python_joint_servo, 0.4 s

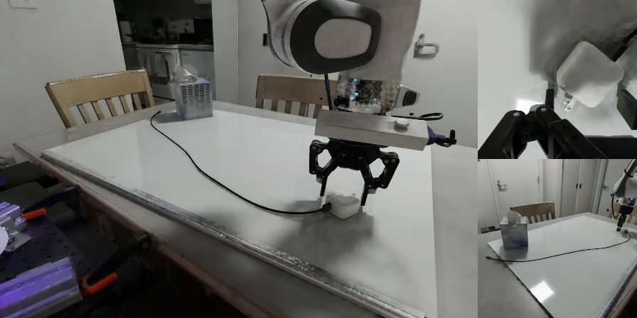R joints -20 37 -14 -116 19 150 -63, 481 -335 21, -2 1 -100, -23 97 2, 66. Camera 35 -431 302, 72 54 -44, 60 -80 -1
arm.servo_j([-0.345, 0.647, -0.251, -2.021, 0.331, 2.610, -1.096])
arm.gripper.move(0.066)

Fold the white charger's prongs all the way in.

arm.servo_j([-0.348, 0.647, -0.247, -2.026, 0.332, 2.635, -1.100])
